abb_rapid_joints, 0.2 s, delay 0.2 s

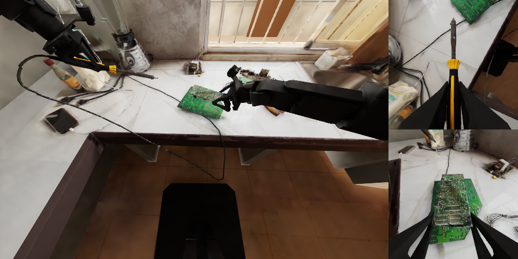R joints -63 46 83 -103 -69 3 23, 572 -66 74, 41 75 -52, 87 -49 -1, 65. L joints 105 -62 -104 79 97 -50 -73, 571 348 211, 13 -28 -95, -91 -41 0, 21. Torso joints 60. Base. Camera 220 27 402, 51 2 -86, 1 -100 -1
T_ROB_R: MoveAbsJ [-62.6,45.6,83.3,-102.9,-68.9,3.0,23.3], vmax, fine, tool0;
T_ROB_R: g_MoveTo 64.8;
T_ROB_L: MoveAbsJ [105.2,-62.0,-104.5,79.1,97.2,-49.7,-72.6], vmax, fine, tool0;
T_ROB_L: g_MoveTo 21.4;
Set_torso [60.0];
Set_base [0.0,0.0,0.0];

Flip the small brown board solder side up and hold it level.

T_ROB_R: MoveAbsJ [-62.9,45.6,82.6,-103.2,-69.1,3.0,22.7], vmax, fine, tool0;
T_ROB_R: g_MoveTo 53.4;
T_ROB_L: MoveAbsJ [109.9,-58.4,-108.3,87.7,99.4,-38.6,-72.9], vmax, fine, tool0;
T_ROB_L: g_MoveTo 0.0;
